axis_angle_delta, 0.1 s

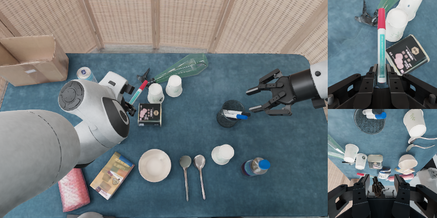R 417 -253 273, -5 71 -70, -100 -7 -1, 45. L 440 150 119, 32 -21 -93, -48 -88 3, 14. Camera 148 10 848, 37 0 -93, 5 -100 1

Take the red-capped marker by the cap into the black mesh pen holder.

right gripper: 4.5
left position: -0.8 -0.9 1.6; rotation: -0.37 -0.29 -0.88 9.1; gripper: 0.0
